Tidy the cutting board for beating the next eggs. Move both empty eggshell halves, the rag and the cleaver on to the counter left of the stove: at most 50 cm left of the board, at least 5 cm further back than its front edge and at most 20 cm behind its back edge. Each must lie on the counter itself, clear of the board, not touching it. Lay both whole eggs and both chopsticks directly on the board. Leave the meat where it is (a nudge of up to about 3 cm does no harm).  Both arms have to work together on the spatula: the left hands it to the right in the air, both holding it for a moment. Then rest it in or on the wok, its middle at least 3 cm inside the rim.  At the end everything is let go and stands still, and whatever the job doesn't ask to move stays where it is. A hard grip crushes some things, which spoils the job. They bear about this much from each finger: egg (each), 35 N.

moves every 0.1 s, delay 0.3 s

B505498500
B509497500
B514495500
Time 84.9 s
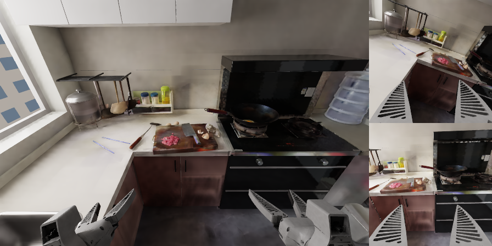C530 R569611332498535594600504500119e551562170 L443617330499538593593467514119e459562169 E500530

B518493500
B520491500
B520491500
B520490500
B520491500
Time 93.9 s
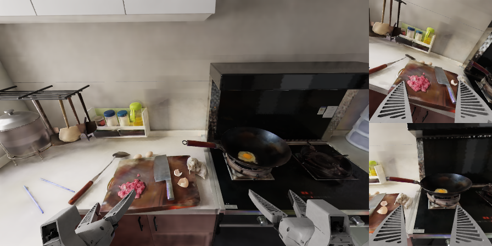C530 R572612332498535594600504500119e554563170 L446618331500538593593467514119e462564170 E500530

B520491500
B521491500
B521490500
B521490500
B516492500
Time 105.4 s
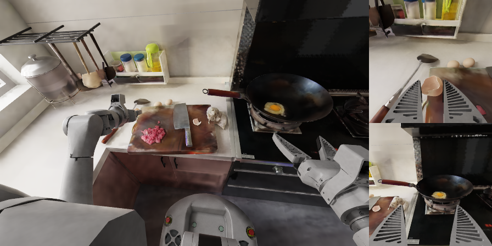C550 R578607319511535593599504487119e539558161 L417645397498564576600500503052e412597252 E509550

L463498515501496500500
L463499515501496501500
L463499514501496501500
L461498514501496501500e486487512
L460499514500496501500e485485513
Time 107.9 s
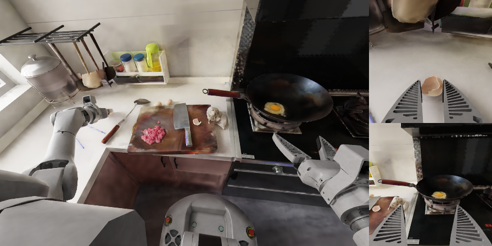C550 R578607319511535593599504487119e539558161 L362661417482564574597500523052e400581276 E509550

L498500500500500501518
L498500499500500500511
L498501499
L498500500
L498499500
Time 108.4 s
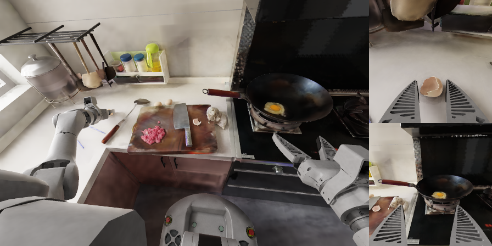C550 R578607319511535593599504487119e539558161 L362662418482564575597500523068e401581276 E509550

hold
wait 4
L502478493
L504456485
L515457483499503501500
L523469485498505501500
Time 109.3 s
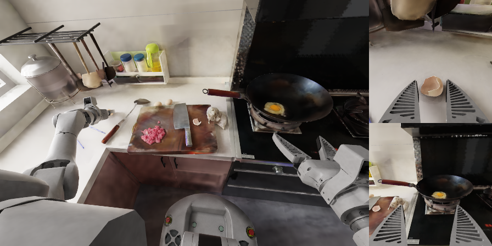C550 R578607319511535593599504487119e539558161 L362661417482564575597500523068e400581275 E509550

L527482491498511500495
L527489495499517500495
L529496497499519500495
L531499499499518501495
L533503499498517501495
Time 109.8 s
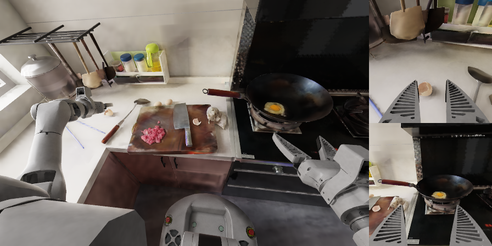C550 R578607319511535593599504487119e539558161 L371644412490564576599500512065e396580267 E509550

L531503499498516501495
L517502500499510500495
L512502500500510500495
L516504500500511501495
L514504500500511501495
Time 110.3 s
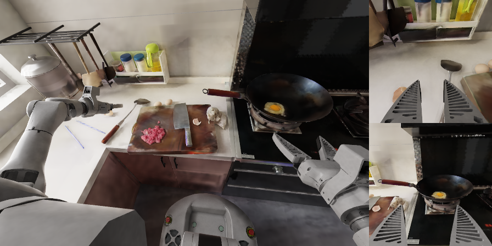C550 R578607319511535593599504487119e539558161 L387644412513566574598500482054e390572267 E509550

L509501500500507500500
L505502500500505500495
L507504499499506501495
L506504499499506501500
L504502501500504500500
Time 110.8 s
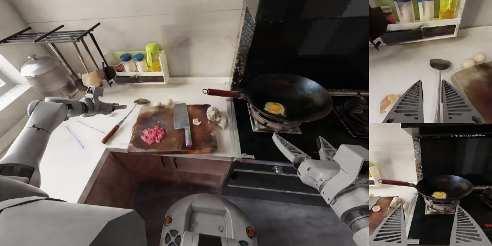C550 R578607319511535593599504487119e539558161 L394646411525566571594500466045e389568270 E509550

L504503501500503500500
L504503500500504500500
L504502499500504500500
L503502500500504500500
L502502500
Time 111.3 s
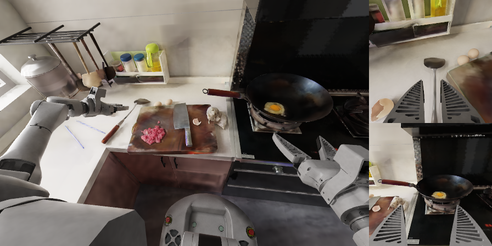C550 R578607319511535593599504487119e539558161 L398648411531567568591500458041e389567273 E509550

hold
hold
hold
hold
hold
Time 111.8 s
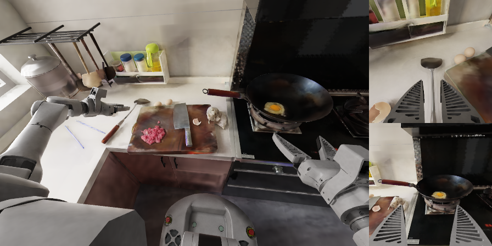C550 R578607319511535593599504487119e539558161 L399648411534567567589500454041e389566276 E509550

hold
L504512504496500502500
L508523508492501504500
L509522514492501504500
L508517518493500503500
L507513516497499501500
L506508515
L504507507500500499460
L503502504500500499460
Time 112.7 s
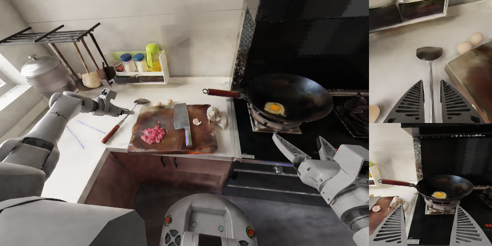C550 R578607319511535593599504487119e539558161 L402661414530577557588501453041e394564288 E509550

L502498502500500500478
L502499501500500500478
L502499501500500500478
L500486500
L500472499
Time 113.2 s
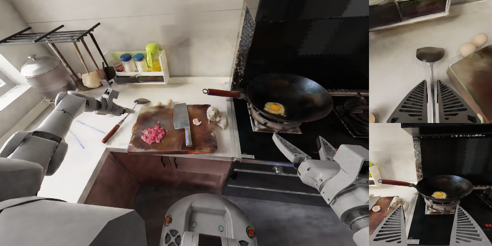C550 R578607319511535593599504487119e539558161 L402663416530577557588500453024e397564292 E509550

L499457497
L499452495
L499470496
L500490498
L501499498
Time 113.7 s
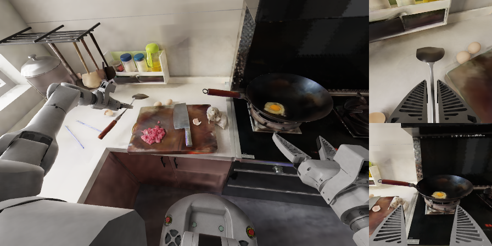C550 R578607319511535593599504487119e539558161 L403650416530577557588500453024e394562289 E509550

L502499499
L502499499
L502499500
hold
hold
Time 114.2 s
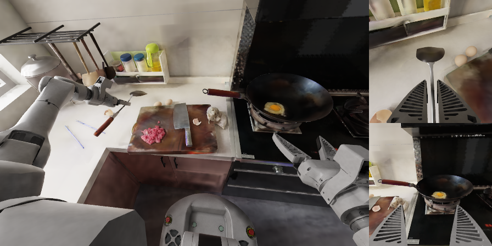C550 R578607319511535593599504487119e539558161 L402645415529577557588501453024e392559287 E509550

R491498504500497505500 L505486498507500496490
R483497509499494510500 L509474496513500493490
R482495511499492512492 L516483487508500491490
R483494510500491512492 L523492484502499488490
R485495510500490513492e518532515 L527491487500498486490
R486496509500490513500e524535519 L529492487499498486490
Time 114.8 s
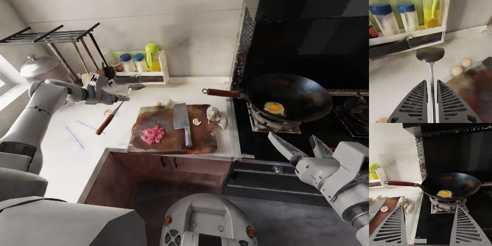C550 R574607321502537593599514493117e541562162 L404636416535567565589499454024e389562279 E509550

R484498510501489513494 L531494487499499486490
R484498511501488514500 L531494488499499486490
R484499512501488514494 L531495488499498486490
R483498513501488514495 L532495489498498486490
R483498513502489514493 L533496488498498485490
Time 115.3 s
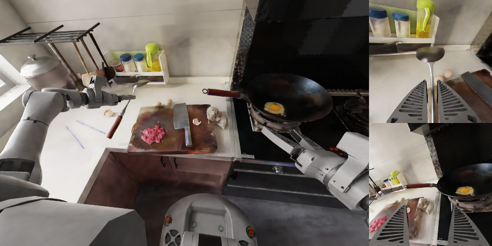C550 R565605325476534591592537510105e550578171 L418629410548556567587478456024e389569271 E509550

R483499514502489514500 L532493489499498484490
R481500514501489514494 L532494488499498484490
R479499514501490514500 L532495488499498485490
R479499515501491513494 L532494489498498485490
R479500515500492512500 L532494489498498484490
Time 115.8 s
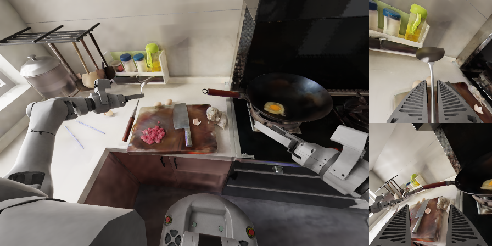C550 R556605330451522584576559528094e562592185 L433624405559543568580455460024e393578265 E509550

R479499515500493511494 L532493489499498484490
R479499515499494511500 L532494489499497484490
R479499515499495510495 L532493489499497484490
R479500515499496509500 L533493488499498484490
R479500515498497508494 L532492489499498484490
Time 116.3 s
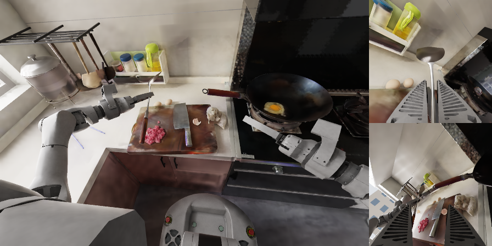C550 R546605337436510576556573538084e567599199 L448620400565528570567435464024e401588259 E509550

R480500515497497508500 L532492489499498484490
R480500515496498507495 L532492489499498484490
R479500516496498506500 L531492489498498484490
R478499515496498506495 L531492489498498484490
R479500515495499506500 L531491489499498484490
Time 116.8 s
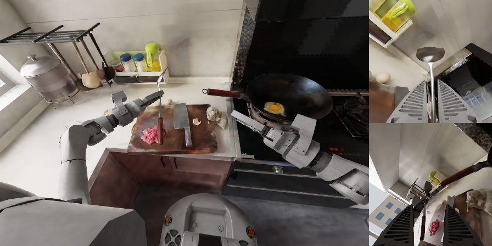C550 R537606344431503572544581538076e566603208 L461615396568512572550420467024e413597253 E509550

R479500515495498506495e496503515 L531491490499497484490
R478500515496498506500e500503516 L531491490499497484490
R481503516496497506494 L531491490499497484490
R481501516496496508500 L530491490499497484490
R487499510498498505500 L518494494500498490490
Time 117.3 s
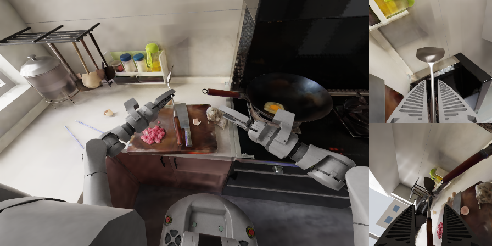C550 R525607352428502570533589531068e561605218 L478610390566494575525408471024e429604245 E509550

R488499508498498505500e505501509 L516494495500499491490e509500491
R486500508498497506500e508501510 L517493495500498491490e508500490
R490503510498497505500 L517498494499498491490
R495500507499498503500 L509500496499499494490
R494498505500498503492 L508498497499499495490
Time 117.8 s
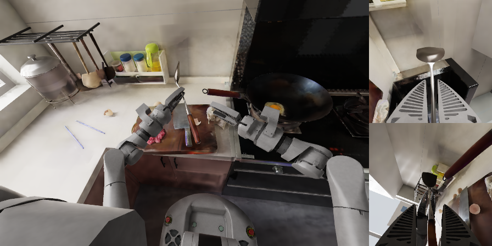C550 R517607357425498566522594528063e561606225 L489606386561481577506404472024e440606240 E509550

R492499504500498503492 L510497497499499495490
R493500504499498503500e507500504 L510497497500499495490e496499494
R495500504499499503500e508500503 L507497497500499496490e491499495
R497502504 L503504498499499498490
R496501503500499502500 L505502498499499497490
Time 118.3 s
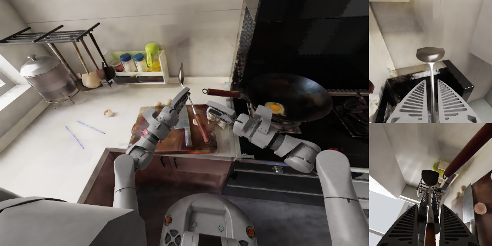C550 R514608360423494563515595527055e562607230 L495604384557476578496404473024e444606236 E509550

R496500503 L506499498500499497490
R497501504500499502500 L506499498500500496490e494499498
R497500503 L505500498e490499499
R498501502 L500503499
L500502500
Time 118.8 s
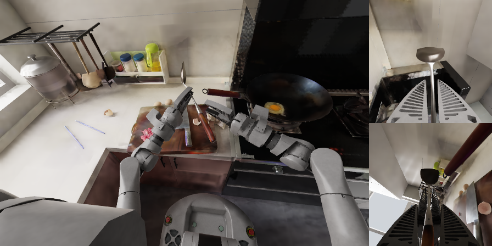C550 R512608362422491562510596526055e564606232 L498603383555473579491404473024e443606235 E509550

hold
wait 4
R490498507
R482497512
R486496511
R490497510499500500500
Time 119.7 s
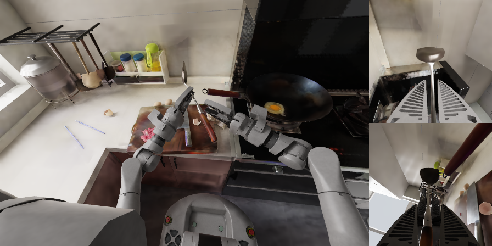C550 R510608363422491562510596526055e563606233 L498603383555472579490404473024e441605235 E509550

R489498509
R487496507
R490497506
R495499505
R496499504
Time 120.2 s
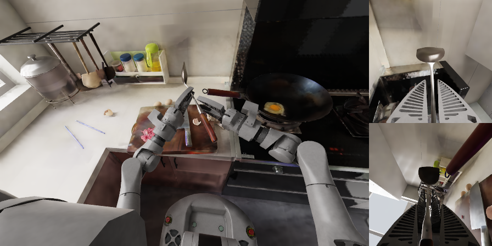C550 R505608368422492562510596525055e560606237 L498603383555472579490404473024e441605235 E509550

R495499504
R495499504
R495499504
R495499504
R495499504
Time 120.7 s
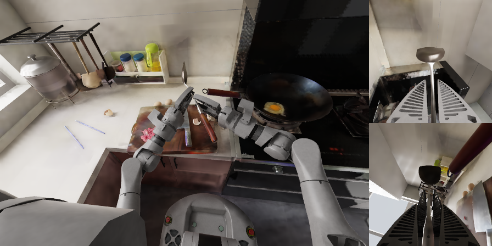C550 R501607370422492562510596525055e558606239 L498603383555472579490404473024e441605235 E509550

R497500502500499500460
R499500501500499500460
R500500500500500500464
R500501499500500500479
R500501499500500500480
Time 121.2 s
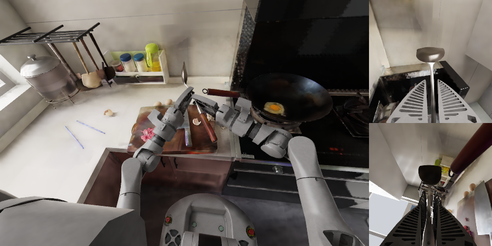C550 R499606372421491561509596526029e557606241 L498603383555472579490404473024e441605235 E509550

R500501499500500500480
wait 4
L500500500500499500538
L500500500500499500538
L500500500500500500532
L500500500500500500507
hold
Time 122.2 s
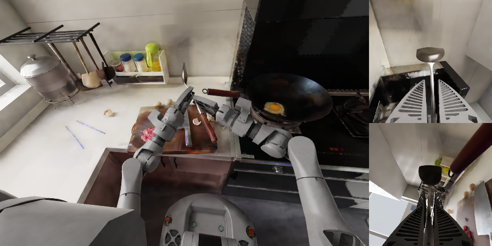C550 R499606372421491561510596526021e557606241 L498603383554472579490404473040e441605235 E509550

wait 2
L495503492
L489505484
R510494495 L484509477
R521490490 L483510475
R528490487501504493490 L487513483498500508500e482493480
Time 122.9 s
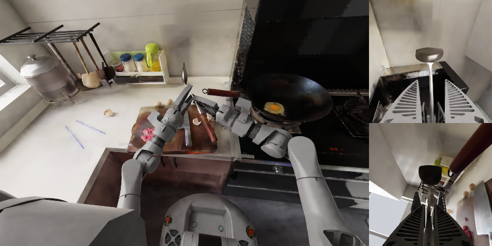C550 R499607371421492561510596526021e557606240 L497604381554472579490404473059e441605233 E509550

R526492485502508486490 L492514492496499515500e483492482
R526489481503509485490 L492513496495498518500
R526489479503508486490e508499462 L493513495495498518500
R525490479503508487490e510498463 L492514496496498518500
R527492480503509486490 L492514496496498518500
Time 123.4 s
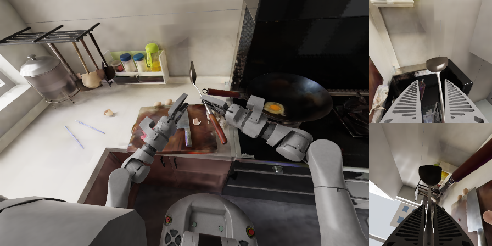C550 R509602366425500566523594526021e559606233 L491609374556482581503403476059e435602224 E509550

R527493483503509485490 L491515496496498518500
R526495487503509484490 L492515496496498519500
R527496491503510484490 L493516496495499519500
R528496492503510484490 L495514495495499518500
R533498494500507485490 L496514495496499518496
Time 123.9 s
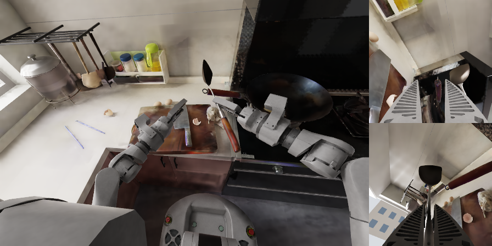C550 R521598357437513576549583526021e562605217 L487617373555506583534407484059e432600218 E509550

R537499496497504486490 L497514495496499518500
R536500500497502487490 L498514496495499518500
R535499503498501487490e539499514 L499512497496498518500
R536501506498501488490e546495511 L499510498496498518500
R538503509498502488490 L499510498496499518500
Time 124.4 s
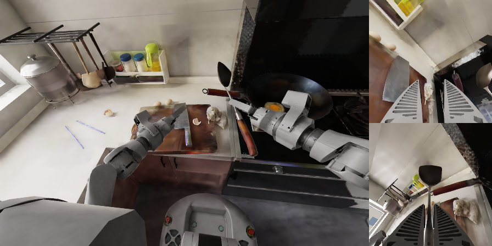C550 R536598353451529582571568518021e566604212 L484625371547530583562422493055e430599217 E509550

R538503511498502488490 L501509498496499518500
R536504510498502489490e541488511 L501509499496499518500
R537504511498502489490e545484508 L502507499496498518500
R539505511497503488490 L502507500497498518500
R539504512497503487490 L503506501497499517495
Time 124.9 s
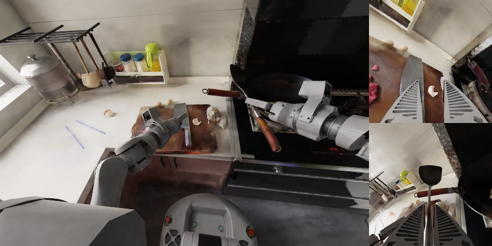C550 R552600356459541581583554514021e583602220 L484632370532549581584445501055e431600222 E509550

R538502512498502487490e536480513 L503506501496499518495
R538502512498502488490e537477509 L506506501496498518500
R538503512497502488490 L507507501496498518500
R537503511497502489490 L508508501496498517500e537505523
R536504511498501490490 L508508501496498517500e541502520
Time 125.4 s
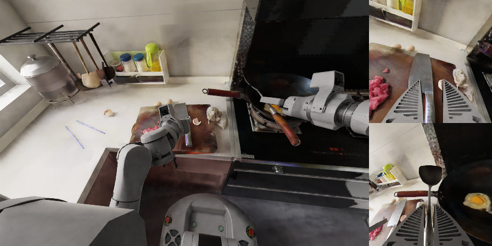C550 R569604360471553579592537509021e601594225 L486637368511562578597475506049e438604233 E509550

R535506511498501490490e523478505 L508505500497499509500
R535507511498502489490e525475504 L504501501
R536508511498502488490
R535511510497502488490 Le510499495
R533512511496502488490 Le512499494
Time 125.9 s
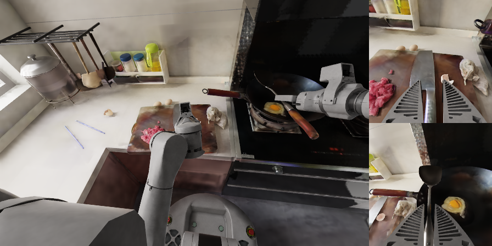C550 R586607365482561577598521506021e612585230 L490640368494567574600499509049e452606242 E509550

R532512511496502488490 L502502498
R523504509498502492490e513482507
R517505508495501496490e515478513
R515510507492501498490
R518505509493501498490
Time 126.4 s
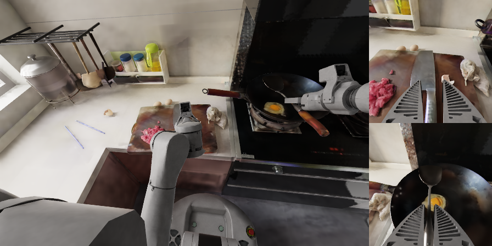C550 R600615369496569572600503503021e619578235 L489640369493567574600500510049e454606241 E509550

R515499509496501498490 Le508499496
R511499508497501499490e506487512 Le508499496
R507501506e505489508
R508498507499501499490
R506501505
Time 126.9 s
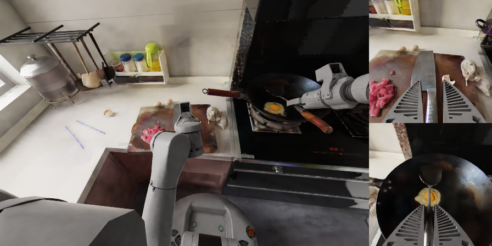C550 R604622370498578563600501502021e623571243 L489640369493567574600500509049e455606240 E509550

R505500504499500499490
R504502503
R504502504499500500490
R504501503e503494505
R503498503e503493503
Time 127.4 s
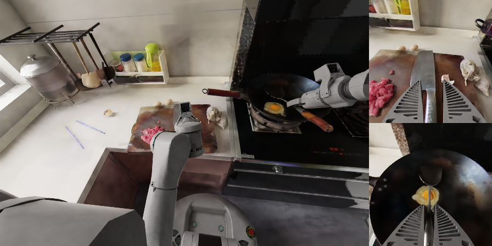C550 R606625371498580560600501502021e624568246 L489640369493567574600500509049e456606240 E509550

R504495504
R501496503
R501497502
R501497502
R501498502
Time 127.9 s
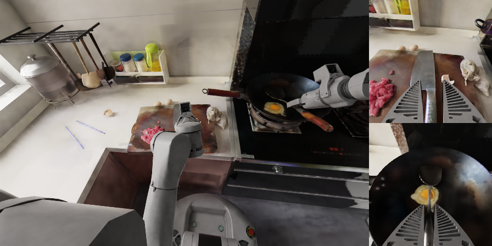C550 R607626372498581559600501502021e625567247 L489640369493567574600500509049e456606240 E509550

R501498501
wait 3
R500502500
R500504500
R500506500
R500507499
R499509499
